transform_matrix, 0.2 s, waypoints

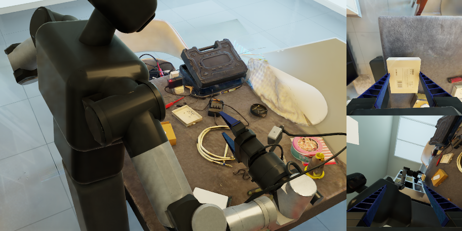R 295 -183 322, 6 99 14, 28 12 -95, 103. L 149 415 69, 2 8 -100, 100 -3 2, 79. Camera -250 -803 1019, 40 66 -63, 86 -52 0
right matrix: 0.959 0.276 0.061 0.295 -0.097 0.120 0.988 -0.183 0.265 -0.954 0.142 0.322; gripper: 0.103
left matrix: 0.024 0.999 0.023 0.149 0.997 -0.026 0.075 0.415 0.076 0.021 -0.997 0.069; gripper: 0.079

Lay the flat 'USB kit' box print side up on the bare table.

right matrix: 0.959 0.275 0.061 0.295 -0.098 0.119 0.988 -0.183 0.265 -0.954 0.141 0.321
left matrix: -0.002 1.000 0.003 0.141 0.995 0.001 0.098 0.423 0.098 0.003 -0.995 0.071; gripper: 0.039
